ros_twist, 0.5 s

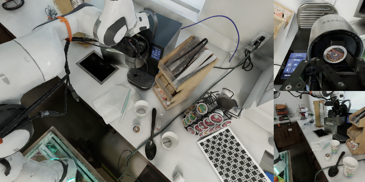R 710 61 598, 30 3 -95, -9 100 0, 52. Camera 298 -288 1166, 35 28 -89, 63 -77 0

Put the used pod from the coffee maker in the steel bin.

twist: {linear: {x: 0.001, y: 0.000, z: -0.001}, angular: {x: 0.00, y: 0.00, z: 0.00}}
gripper: {position: 0.010}
